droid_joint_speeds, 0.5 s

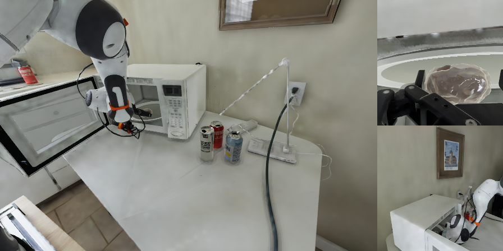R joints -7 55 37 -101 -134 133 126, 707 288 60, 82 -4 -57, 5 100 0, 88. Camera 92 -364 457, 75 43 -50, 48 -88 -5

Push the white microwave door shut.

[-0.06, -0.47, 0.12, -0.54, 0.23, -0.03, 0.12, 0.00]
